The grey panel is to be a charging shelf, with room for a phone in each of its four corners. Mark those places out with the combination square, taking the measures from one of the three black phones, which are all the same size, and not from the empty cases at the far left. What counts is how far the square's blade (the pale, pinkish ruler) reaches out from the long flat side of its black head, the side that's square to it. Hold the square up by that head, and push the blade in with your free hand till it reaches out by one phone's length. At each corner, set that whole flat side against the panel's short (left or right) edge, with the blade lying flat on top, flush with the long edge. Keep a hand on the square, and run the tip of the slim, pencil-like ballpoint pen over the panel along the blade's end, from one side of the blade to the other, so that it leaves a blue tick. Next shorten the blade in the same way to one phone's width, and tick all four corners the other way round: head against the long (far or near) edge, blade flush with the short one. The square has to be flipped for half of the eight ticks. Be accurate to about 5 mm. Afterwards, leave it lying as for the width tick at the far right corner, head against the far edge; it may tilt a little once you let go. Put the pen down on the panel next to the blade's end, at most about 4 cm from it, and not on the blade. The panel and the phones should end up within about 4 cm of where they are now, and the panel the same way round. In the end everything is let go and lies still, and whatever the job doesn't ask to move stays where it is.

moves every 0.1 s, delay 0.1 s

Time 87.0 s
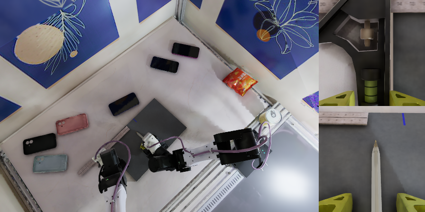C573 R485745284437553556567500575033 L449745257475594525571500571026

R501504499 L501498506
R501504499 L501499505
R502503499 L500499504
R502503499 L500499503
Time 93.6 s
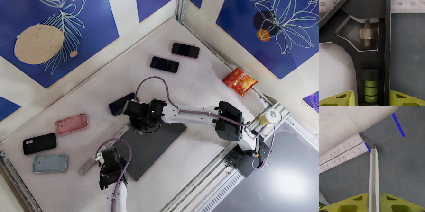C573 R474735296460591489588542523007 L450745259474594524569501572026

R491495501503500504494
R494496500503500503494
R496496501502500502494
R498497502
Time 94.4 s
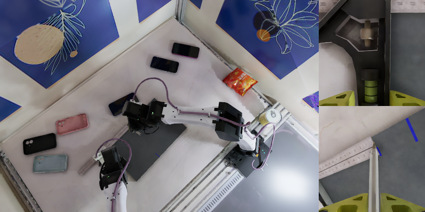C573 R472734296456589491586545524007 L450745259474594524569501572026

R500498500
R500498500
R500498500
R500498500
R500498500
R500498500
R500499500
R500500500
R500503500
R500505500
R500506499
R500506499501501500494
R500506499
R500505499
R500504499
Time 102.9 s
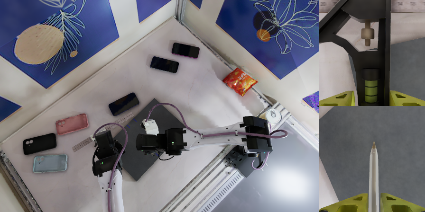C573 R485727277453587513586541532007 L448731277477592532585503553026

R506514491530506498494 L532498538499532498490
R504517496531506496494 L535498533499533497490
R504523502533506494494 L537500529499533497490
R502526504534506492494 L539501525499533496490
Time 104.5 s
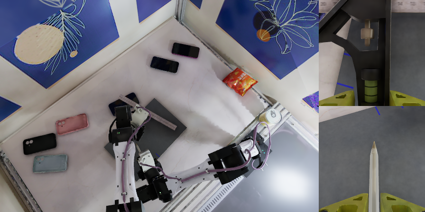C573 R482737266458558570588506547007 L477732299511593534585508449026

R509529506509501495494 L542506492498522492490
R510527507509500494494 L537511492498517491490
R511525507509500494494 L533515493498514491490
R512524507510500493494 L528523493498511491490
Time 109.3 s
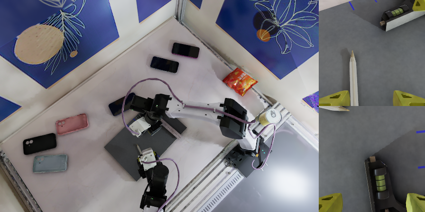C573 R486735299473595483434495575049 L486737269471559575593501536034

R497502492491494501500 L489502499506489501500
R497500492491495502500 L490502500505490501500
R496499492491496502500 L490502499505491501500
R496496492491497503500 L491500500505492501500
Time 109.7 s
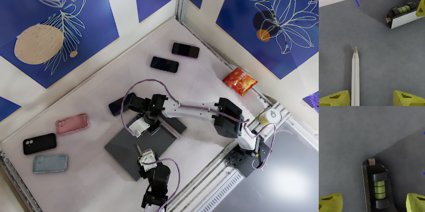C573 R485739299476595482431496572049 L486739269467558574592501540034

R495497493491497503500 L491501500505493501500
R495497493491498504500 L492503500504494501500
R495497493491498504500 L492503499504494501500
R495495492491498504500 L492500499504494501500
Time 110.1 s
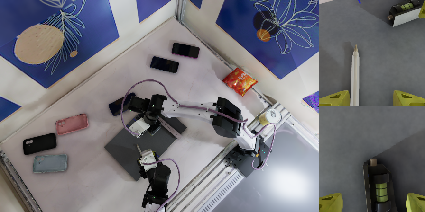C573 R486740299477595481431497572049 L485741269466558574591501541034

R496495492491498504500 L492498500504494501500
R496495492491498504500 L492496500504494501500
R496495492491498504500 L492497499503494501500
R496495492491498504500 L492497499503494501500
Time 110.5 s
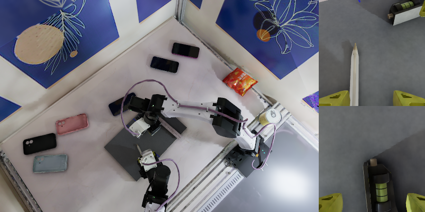C573 R486740299476595481430498572049 L486741269466557575591500541034

R496496493492498503500 L492497499503494501500
R496496493494498503500 L493498499503495501500
R497497493495498502500 L495499499502496501500
R497497495497499502500 L497499499
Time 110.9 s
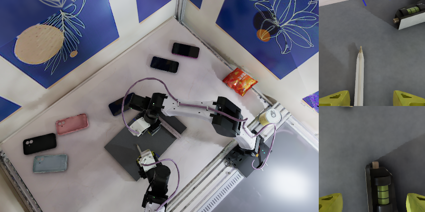C573 R485740298475594475430500571049 L484740269463555575590500544034

R497497497
R498498499
R498498500
R499499501
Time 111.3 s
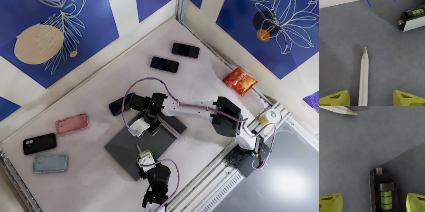C573 R485740297474593473429501571049 L483740269461554574589500546034

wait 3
R498500501501499500500 L499501499
R497501501501498500500 L498502498
R495504502501495500500 L496505497
R496507501501494499500 L495507496499501500500
R499508500500495498500 L495506498
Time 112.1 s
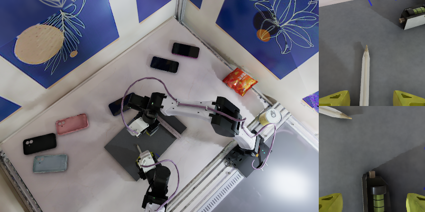C573 R483739298473592473428499569049 L483741268461554575589500546034

R502509499500496498500 L497508499
R504509498499497498500 L497509500
R504509498499497498500 L496510500
R504509498499498498500 L497509500
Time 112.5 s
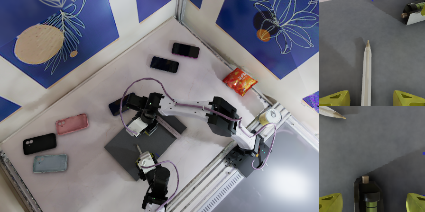C573 R482741298473592473426498567049 L483743267461554574589500546034

R504509499 L497507501
R504507499 L497505501
R505506499 L497504501
R504506499 L497503501
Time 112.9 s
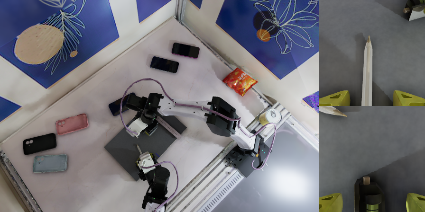C573 R482743298474593472425499566049 L483744267461554575589500546034

R504506499 L497503500
R504506499 L497504500
R504506499 L497504500
R504505499 L498503500
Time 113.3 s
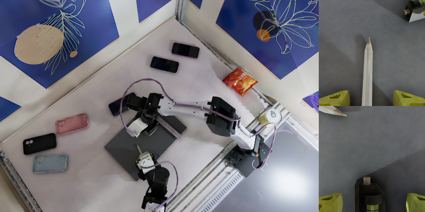C573 R482743298474593472425499566049 L482744267461554575589499546034

R504504499 L500502500
R504503499 L500502499
R504503499 L500502499
R502502499 L500502499
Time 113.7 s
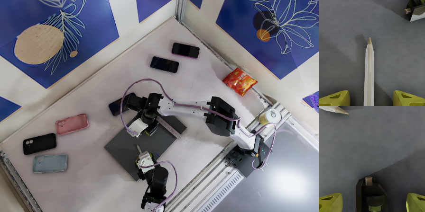C573 R482744298475593472425500566049 L482744267462554575589500545034

L500502499
L500502499
L500502499
L500502499
L500502499
hold
R500500500500500500460 L500502499499501500467
R500499500500500500460 L500502499499501500467
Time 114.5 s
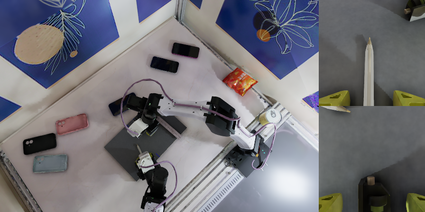C573 R483744298476593471424500566040 L482744267462554575589500545024

R500500500500500500470 L501502499499501500487
R500500500500500500475 L501502499499500500494
R500500500500500500475 L501501499499500500494
R500499500500500500475 L501501499499500500494
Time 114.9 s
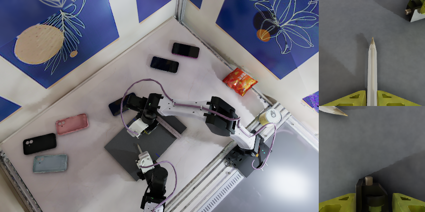C573 R482744298475593472424500566026 L482744267462554575589500545007

R500498500 L501497499
R500496500 L501492499
R500491500 L502485499
R500485499 L502478499498501500494
R502479500500502500490 L506473501495502498494
R504474501500503500490 L509468505494503496494
R508471503500508500490 L514465508490504493494
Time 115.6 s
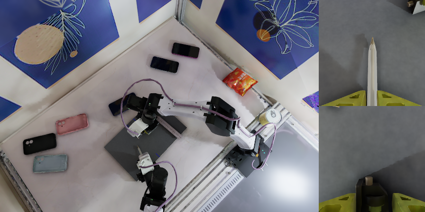C573 R483744298476593471424500565026 L483743265464560572590502543007

R514468504500514500490 L516467506485504491494
R521466507500521500490 L517471501480504490494
R525464510501526501490 L517474496477504489494
R521464515503529504490 L516477491475503489494
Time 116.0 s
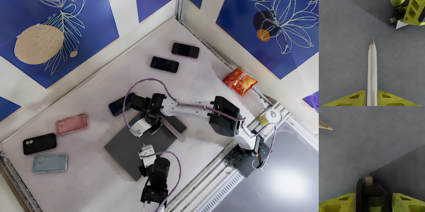C573 R489743297478593471431506572026 L488735269474572564593502536007

R514463519505531506490 L516478488474503490494
R509463522507532508490 L516482487473502490494
R507465523507532509490 L516486485471502491494
R509468524507533508490 L514487484472502491494
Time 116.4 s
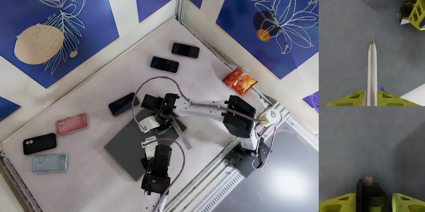C573 R499741298475594476453510588026 L494728271485587547595500530007

R509470525507533508490 L513486483474501492494
R508471527508533508490 L510486483477501493494
R508471528508533508490 L509487484479501494494
R507471528508533508490 L506489485484500495494
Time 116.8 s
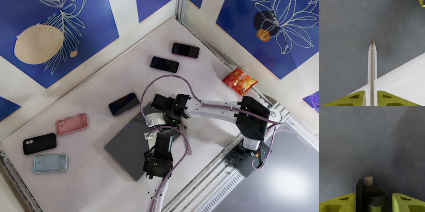C573 R506740301471595485479509597026 L499725270493596526596499527007

R508472529509534508490 L504489487487500497494
R508473529509534508490 L501490488491499498494
R508474530509534508490 L500490493495499499494
R507474531509534508490 L499490495
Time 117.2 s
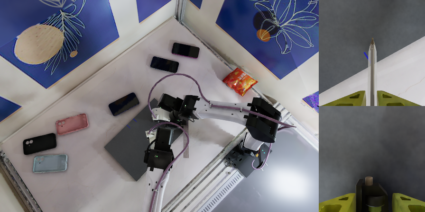C573 R512740305470595495507507600026 L501724268497599515596499526007

R507475532509534508490 L498490497
R507476532509534508490 L497490499
R508478532510533508490 L497490500
R507479531510532508490 L498491500
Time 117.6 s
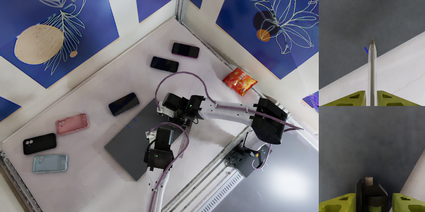C573 R518740309472596505534505594026 L501724267497599513596499527007

R506480531510530508490 L498494499
R503479529510527508490 L499497499
R501479528510524508490 L499497500
R498481525511519508490 L500497501
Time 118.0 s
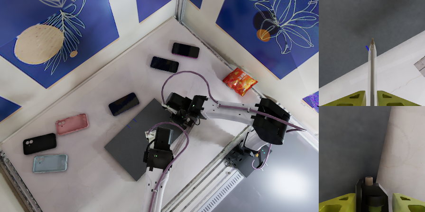C573 R522742313476596512556503583026 L501723266497599512596499527007

R497483523510515508490 L500498501
R496483521510512508490
R494484519510510508490
R494486518510508507490
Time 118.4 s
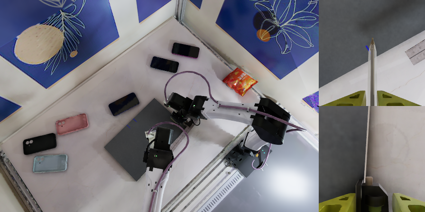C573 R523744315477596516564503577026 L501722266497599512596499527007

R495489518510507506490
R495491518510506506490
R496491517509506505490
R496492517509506504490
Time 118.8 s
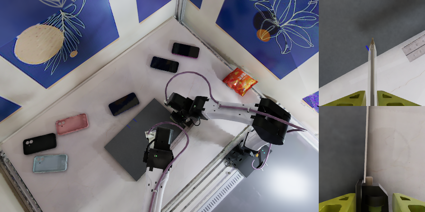C573 R523744315475595517565504576026 L501722266497599512596499527007

R497492516509506504490
R497492516509505504490
R498492516508505503490
R498492515508505503490
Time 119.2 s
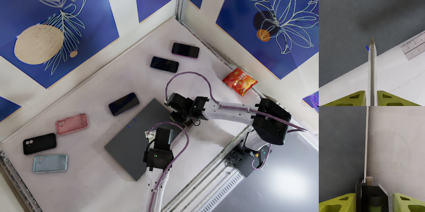C573 R522744316474595518565504576026 L501722266497599512596499527007

R498492515508505503490
R499492514507505502490
R499492512506504502490
R499492508504503501490
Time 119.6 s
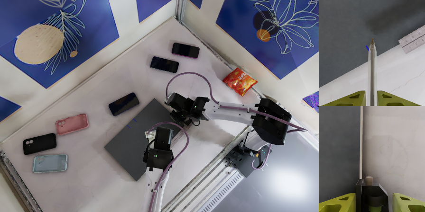C573 R522744318473594522567502574026 L501722266497599512596499527007

R497492504503501502490
R495492500
R495493499
R495493499
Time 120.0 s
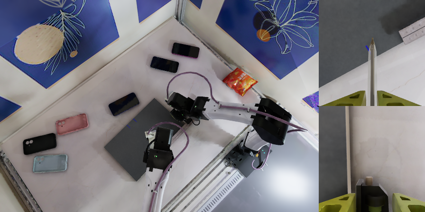C573 R523744320475593526569499572026 L501722266497599513596499527007

R496494499
R496495499
R497496499
R498498499
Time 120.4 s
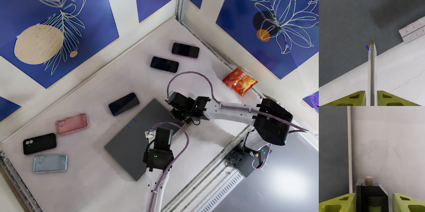C573 R523743320473593526569499572026 L501722266497599512596499527007

R498499499
R498499499
R498499499
R498499499
R498499499
R498499499
R498499499
R498499499
R498499499
hold
R498500500 L502502500
R498501500 L505504500
R498504501499499500490 L511508499
R498507501498499499490 L517511501500499501494
R498508501 L519514503
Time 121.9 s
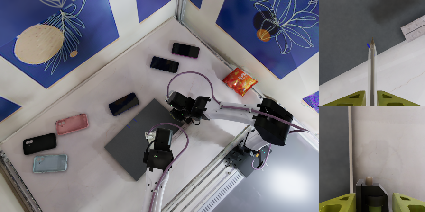C573 R522742320473593526569500572026 L501724265497599511596500528007

R499509502 L518516505
R501511501 L511521505
R502512501498499498490 L507524506
R502512501498499497490 L505525506
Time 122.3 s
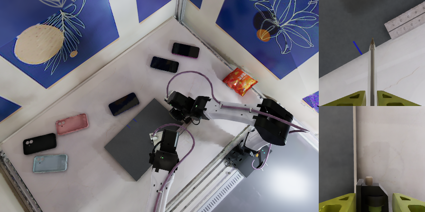C573 R521742320471592526569501572026 L506725265498599513596498529007

R502512500498499497490 L505525506
R503512500498499497490 L504522505498501503494
R503512501498499497490 L504519504498501503494
R503511501499499497490 L504517504498501503494
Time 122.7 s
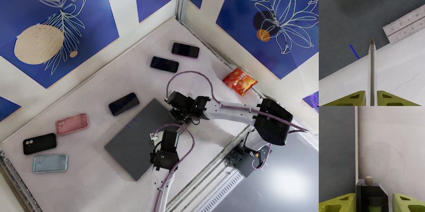C573 R521742320471592525569502573026 L506729266498599513596498530007

R502509501 L503516503498501502494
R501504500 L503516502498501503494
R499502499 L503516501497501503494
R498501498 L503515502497501503494
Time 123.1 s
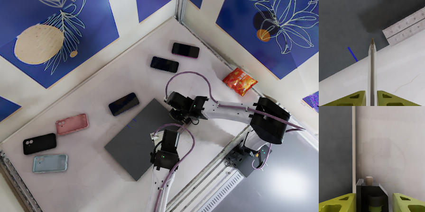C573 R521744320473593524568501573026 L506729267498599514596498530007

R497501496 L502514502497501503494
R496501495 L502511502498501502494
R496501495 L501504502
R494501494 L500500503
